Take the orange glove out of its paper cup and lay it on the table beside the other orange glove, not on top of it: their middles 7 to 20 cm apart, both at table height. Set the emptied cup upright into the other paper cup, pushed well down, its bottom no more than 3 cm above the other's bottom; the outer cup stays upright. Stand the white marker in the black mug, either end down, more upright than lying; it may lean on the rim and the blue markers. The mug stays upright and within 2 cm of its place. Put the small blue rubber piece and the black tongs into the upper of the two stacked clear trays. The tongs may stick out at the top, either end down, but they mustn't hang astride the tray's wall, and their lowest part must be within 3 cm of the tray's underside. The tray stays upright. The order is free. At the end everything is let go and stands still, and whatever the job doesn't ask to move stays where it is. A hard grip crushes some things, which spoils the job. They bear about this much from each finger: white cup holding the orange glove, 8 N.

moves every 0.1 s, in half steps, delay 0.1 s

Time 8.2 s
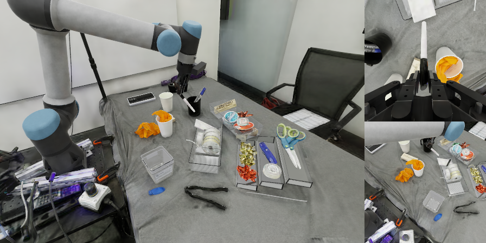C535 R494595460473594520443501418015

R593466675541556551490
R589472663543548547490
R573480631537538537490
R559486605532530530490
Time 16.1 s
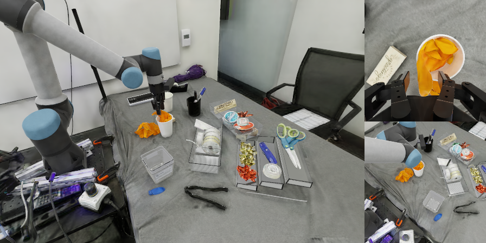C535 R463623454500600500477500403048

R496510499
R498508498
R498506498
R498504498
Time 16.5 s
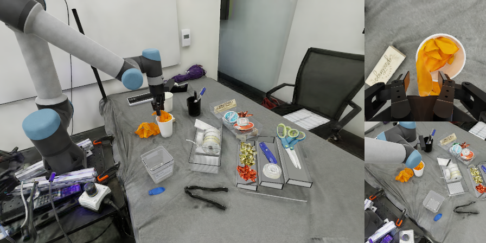C535 R463624454500600500477500403048

hold
hold
hold
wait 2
R502500500500500498460
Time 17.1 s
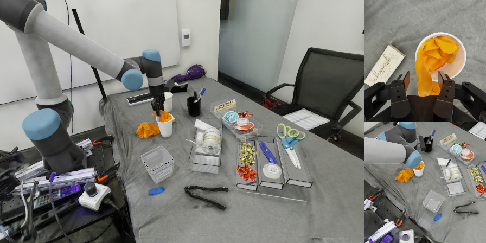C535 R463624454499600500477500403048

R502500500500500498460
R502500500500500498460
hold
R500498500500500500465
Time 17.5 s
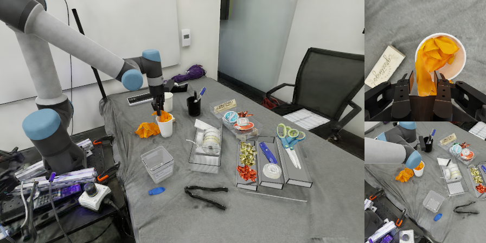C535 R463624454500600500477500403021

R500498500500500500479
R499476496500500500485
R499454490500500500485
R499424480500500500485
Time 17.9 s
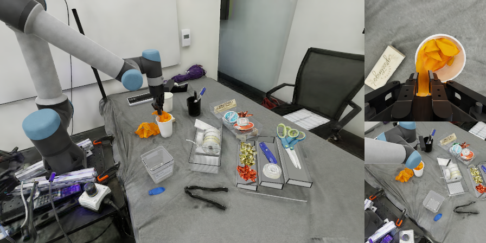C535 R463623453500600500477500403015

R502402471
R505380467
R507364465
R508356469
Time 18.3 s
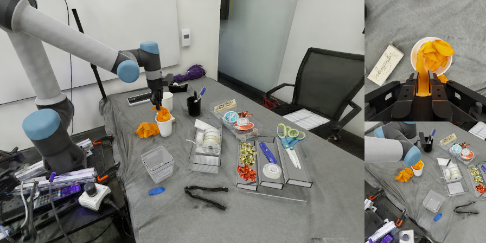C535 R463610450499600500477500403015

R506350473
R498370500500512500490
R491392525500524500490
R472432573500548498490
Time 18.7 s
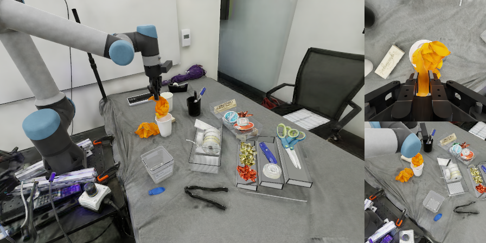C535 R463595449499600500473500404015

R457462613499570496490
R434500638497588494490
R420530652497602494490
R406562648497610496490
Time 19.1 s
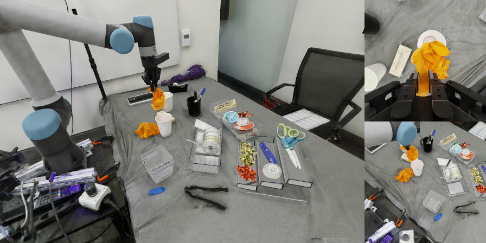C535 R457593461500600499447500415015

R397586644500614498490
R393608628502610500490
R393620616504606501490
R415626587504580501490
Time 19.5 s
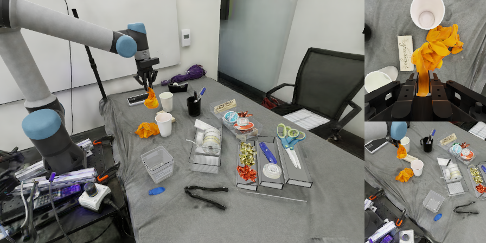C535 R446603478501600499414500449015

R438628559502558502490
R461612536502534502490
R476596519500518502490
R487566510500508502514
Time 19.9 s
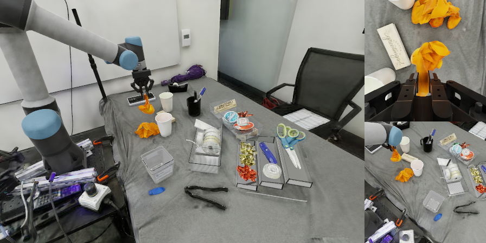C535 R439617485501600500405501470015

R493542505500504502512
R495524505500502502512
R496512503500500502512
R496506503500500500508
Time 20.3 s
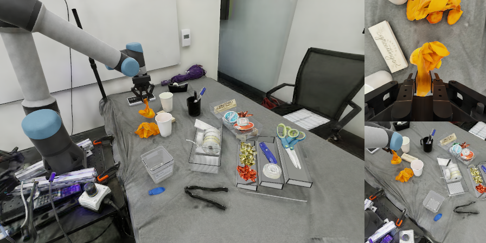C535 R438622485500600500404500472027

R496504503
R496504503
R496502503
hold
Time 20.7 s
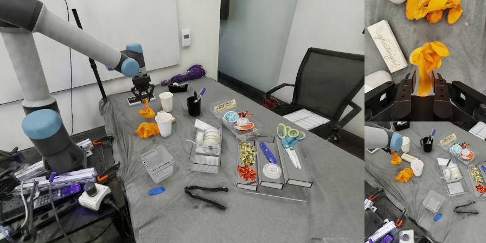C535 R438622485500600500404500472027

hold
hold
hold
R485502494
R468504488
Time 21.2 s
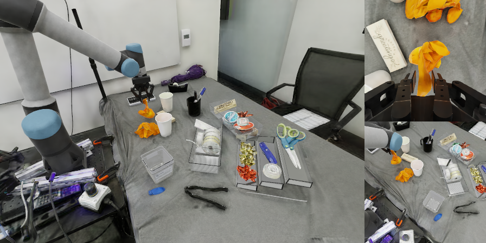C535 R437623485500600500404500472027

R453506484
R443508484
R439510482
R439512482
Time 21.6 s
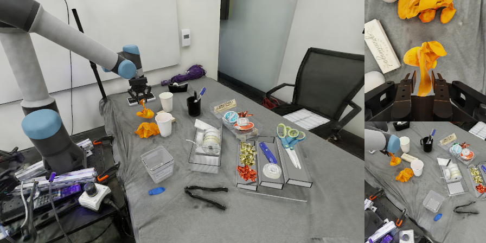C535 R432624484500600500404500472027

R443512482
R447512483
R462508489
R475504493
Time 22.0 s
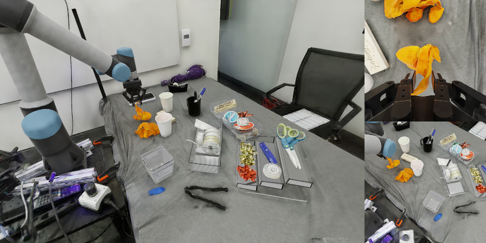C535 R425626481500600500404500472027

R485500496
R494496499
R498496500
R500494500
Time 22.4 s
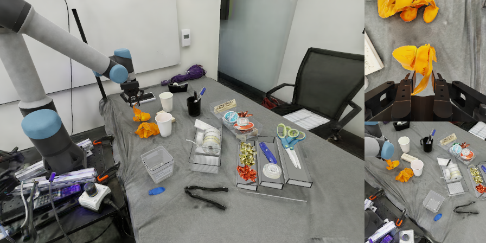C535 R423627481500600500404500472027

R502496502
hold
hold
hold
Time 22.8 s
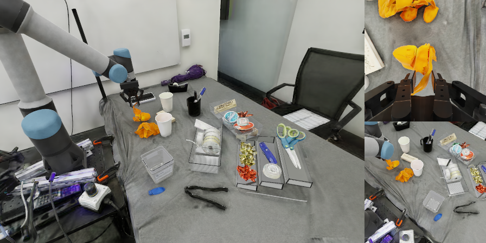C535 R423626481500600500404500472027

hold
R496472499500500500533
R492444497500500500533
R498424484502500502540
R505414475506498503540
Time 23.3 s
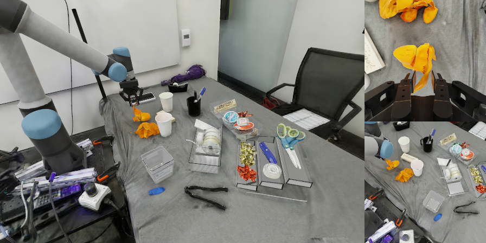C535 R422622481500600500404500472040

R537428446513498504540
R568448420519496505531
R601468395527496508519
R622482376534496511518
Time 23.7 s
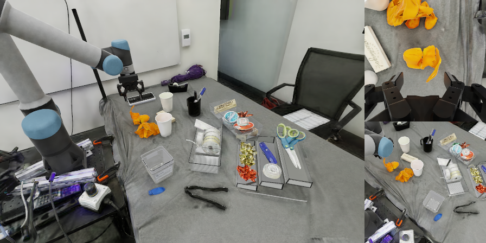C535 R429614472498600507405500470081

R635494368542496514507
R643502363551498515500
R649510364559498518500
R651516366568500521500
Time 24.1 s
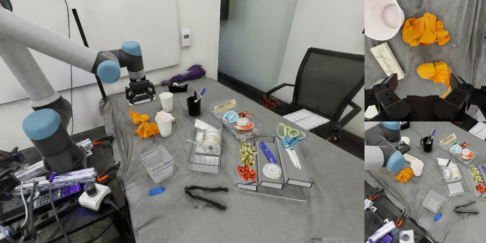C535 R444613459492597523405500469085

R650534370576496524500
R648550372581492527500
R632570387579486527500
R613584399575480528500
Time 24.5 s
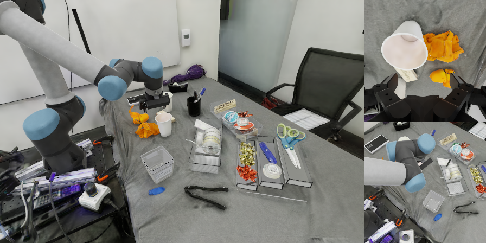C535 R462618444480584551406499465085

R586580423562480524500
R564574441549482519500
R541554462534488513500
R525536476521494507500
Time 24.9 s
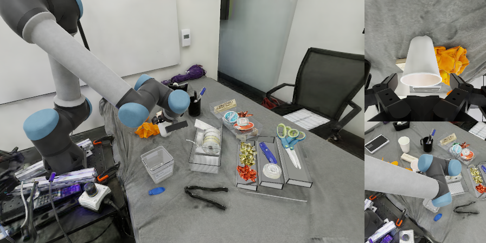C535 R472627435468567567410500457085

R512520486511496505500
R507512493506500503500
R503506495
R502504498
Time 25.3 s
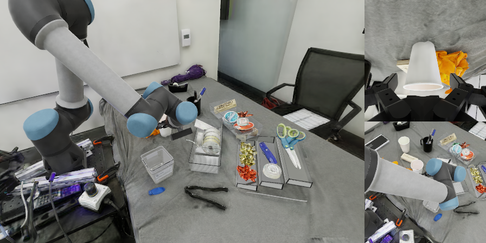C535 R473629433466563570410500456085

R502504498
hold
hold
hold
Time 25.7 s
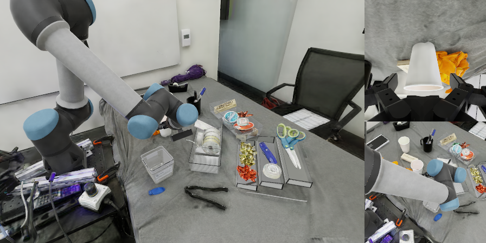C535 R473629433466562570410500456085

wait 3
R492514515
R484528529
R476544544
R470556557
R468554559
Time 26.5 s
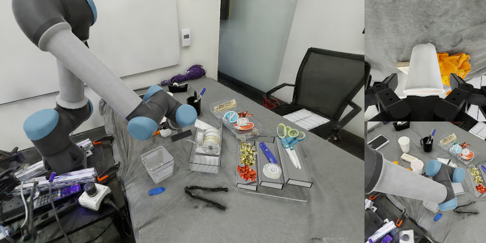C535 R472633436466563570410500457085

R468548559
R471538553
R472530546
R478520533500498500494
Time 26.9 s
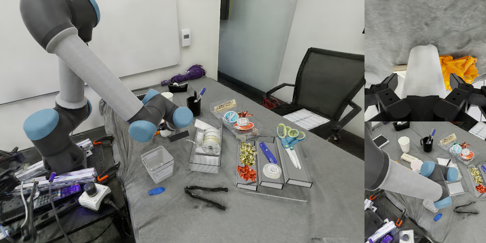C535 R469638443466563570410500457085

R485512522500498500494
R488508516500498500494
R491504509
R493504507
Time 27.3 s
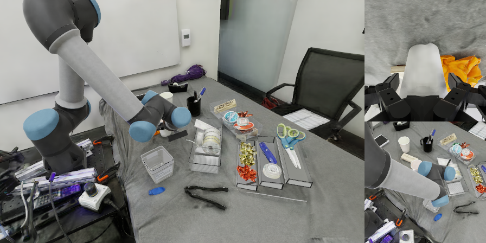C535 R468639445466563570410501456079

R493502505
R495502505
R496502503
hold
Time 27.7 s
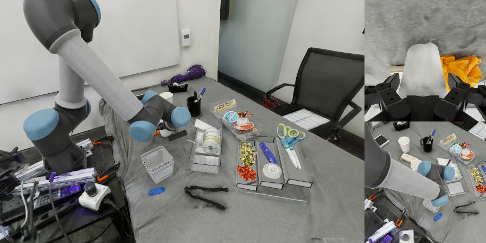C535 R467640445466563570410501456079

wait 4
R500484500
R500468500
R502452500
R502438500
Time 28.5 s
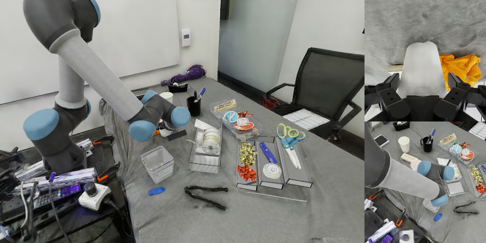C535 R467638446465562570410500456079

R505414503
R505394509
R506388544
R507386576
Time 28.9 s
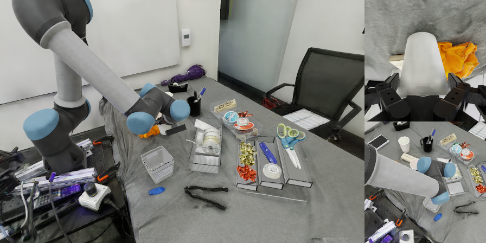C535 R467627447465562570410500456079

R508394612502500500500
R507402636
R505408653504498499500
R504412663
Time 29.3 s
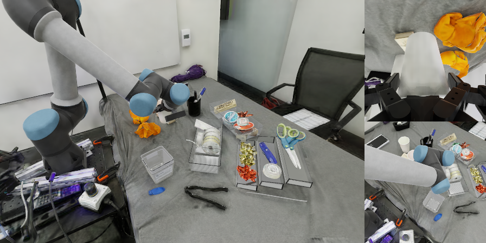C535 R467616462465562570410499456079

R505414667
R505414669500498498500
R503414669495498495500
R502416671491498493500
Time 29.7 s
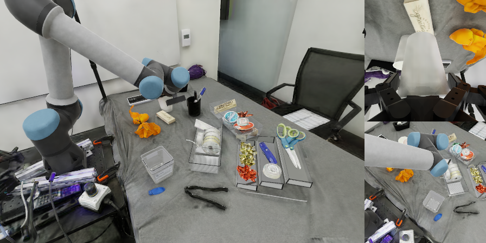C535 R467608480464561570411499455079

R497438666491500495500
R494458660495502497500
R492480634
R493496610504502499500
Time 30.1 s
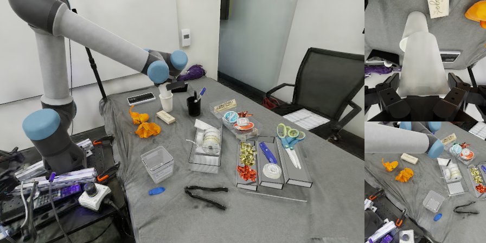C535 R467601499465564568411499455079

R494500574
R498502547
R499500524
R502498514
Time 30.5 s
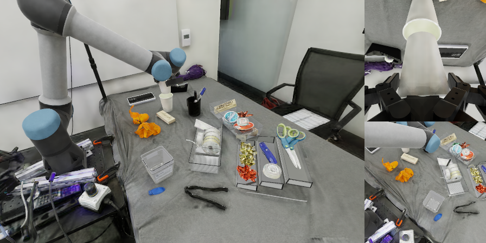C535 R466602508465563569410500456079

R503498506
R503496504
R502496502
hold
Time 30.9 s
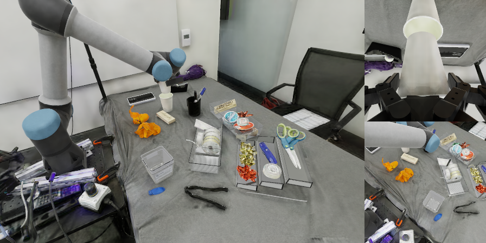C535 R466602509466563570410501456079

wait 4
R500522500
R500542500
R500564500
R498582498
R498590498
R498596498
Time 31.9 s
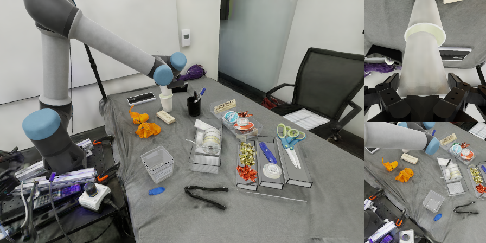C535 R467608509466563570410501456079

R496590499
R496586499
R496572499
R496560499
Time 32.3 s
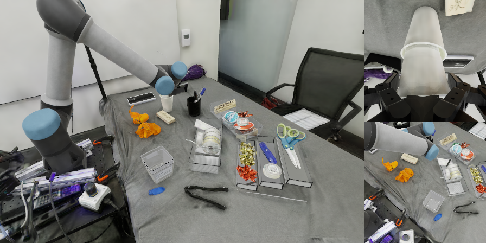C535 R467619509466563570410501456079

R496542499500500502506
R496528499500500502506
R495524497500500502506
R495524497500500502506
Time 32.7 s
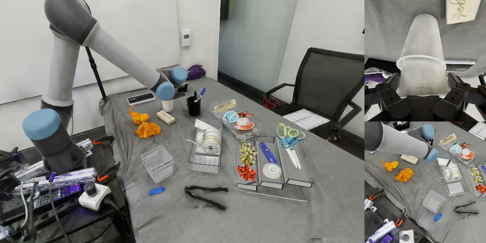C535 R467623509466563570410501456084

R495526497
R497526496
R497522496
R497518496
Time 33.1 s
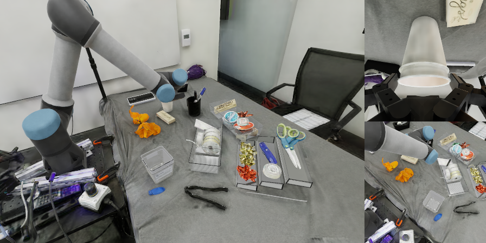C535 R467625509466563570411501455085

R497512496
R497510496
R497508496
R497506496
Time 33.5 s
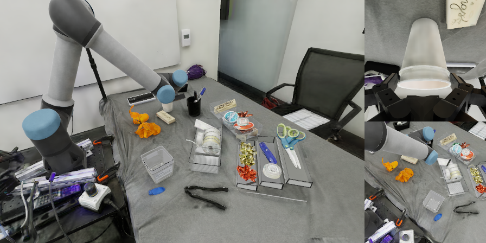C535 R467626509466563570411501455085

R497506496
R499504496
hold
hold
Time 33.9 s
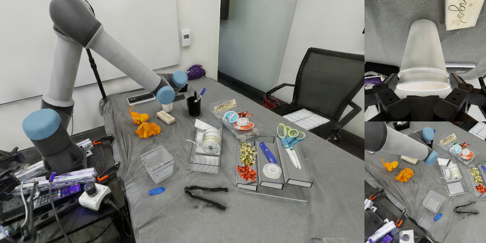C535 R466627509465563570410500455085

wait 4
R509496481
R521492459
R517486421491498495500
R511480389482496490500
R493474351470492484460
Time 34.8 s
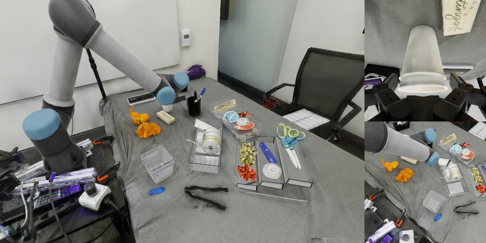C535 R468626502465564569411500455085

R477472323460490477460
R464470301452486472460
R457470290449484471490
R454472282451474468461
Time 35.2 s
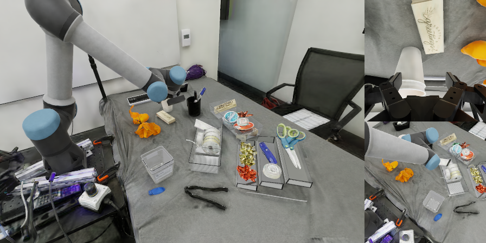C535 R466624481469577555413500451058

R451474281455464470474
R451478279464446471487
R449482277470430474488
R449488277477414477500
